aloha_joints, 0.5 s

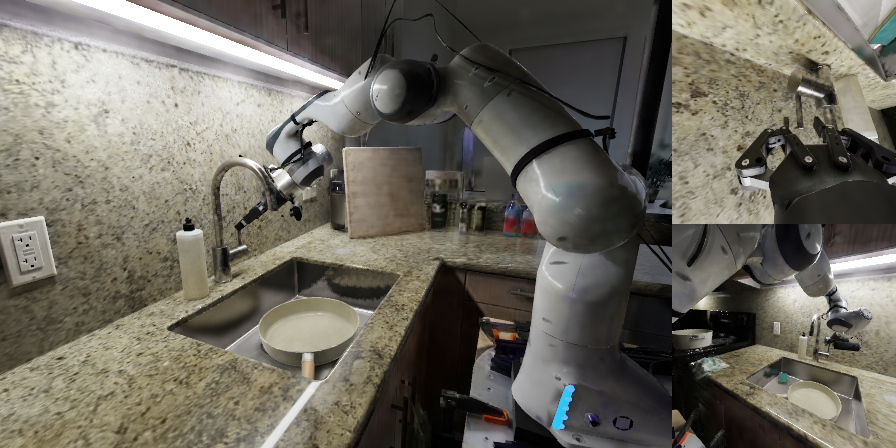R joints -18 43 -3 -80 71 137 -97, 821 -180 146, 66 41 -63, -51 86 4, 49. Camera 122 563 384, 43 -87 -23, -90 -44 -1
[-0.308, 0.750, -0.049, -1.401, 1.240, 2.384, -1.699, 0.55]

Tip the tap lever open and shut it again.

[-0.311, 0.785, -0.043, -1.372, 1.216, 2.390, -1.660, 0.00]
